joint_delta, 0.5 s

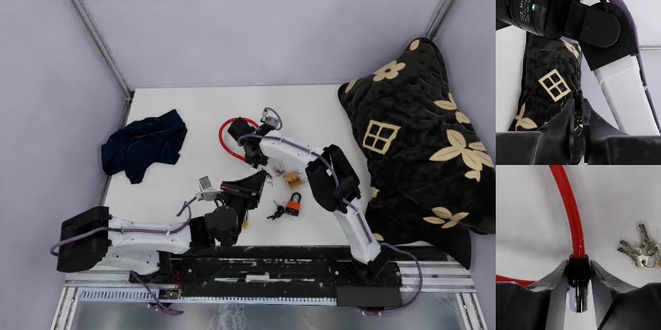R joints 45 130 106 -48 28 63, 389 11 57, 53 -14 -84, -36 -93 -7, 25. L joints -77 70 29 41 -62 -89, 209 6 261, 97 -26 -2, 1 -2 100, 8. Camera -163 2 965, 50 5 -87, 2 -100 -4

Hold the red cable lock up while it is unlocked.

R412193174931116435475 L500500500501500500492
